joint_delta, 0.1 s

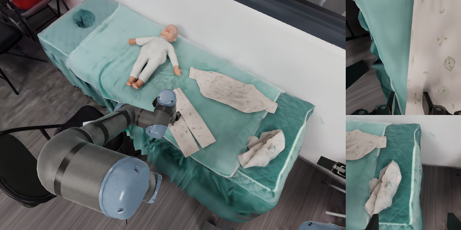R joints -71 -54 -113 -77 82 15, 375 -349 402, 45 1 -89, 3 -100 0, 88. L joints -77 -87 -143 -40 90 -46, 351 242 22, 0 -1 -100, 85 -53 0, 40. Camera 45 32 1004, 34 21 -92, 52 -86 0

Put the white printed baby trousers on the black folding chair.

L501500500500499501496
